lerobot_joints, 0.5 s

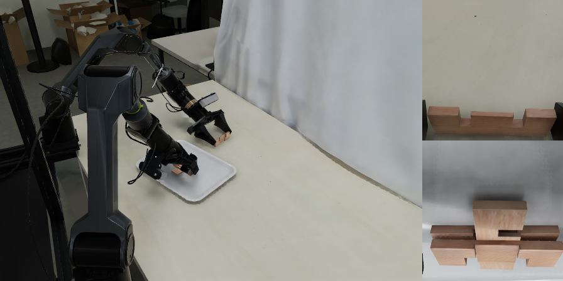R joints 61 120 -63 -65 22 -82, 289 37 27, 52 19 -83, -35 94 0, 87. L joints 4 140 -76 89 -57 -38, 463 128 24, 33 -82 -46, -93 -37 0, 73. Camera -21 -738 656, 39 74 -55, 89 -46 0
{"right_j1.pos": 60.6, "right_j2.pos": 120.3, "right_j3.pos": -62.8, "right_j4.pos": -65.2, "right_j5.pos": 22.4, "right_j6.pos": -81.6, "right_grip.pos": 88, "left_j1.pos": 3.6, "left_j2.pos": 139.7, "left_j3.pos": -76.0, "left_j4.pos": 88.6, "left_j5.pos": -57.0, "left_j6.pos": -37.8, "left_grip.pos": 74}

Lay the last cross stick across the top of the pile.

{"right_j1.pos": 60.5, "right_j2.pos": 116.3, "right_j3.pos": -63.6, "right_j4.pos": -55.5, "right_j5.pos": 24.3, "right_j6.pos": -92.2, "right_grip.pos": 89, "left_j1.pos": 3.6, "left_j2.pos": 134.8, "left_j3.pos": -74.9, "left_j4.pos": 91.5, "left_j5.pos": -56.7, "left_j6.pos": -43.1, "left_grip.pos": 33}
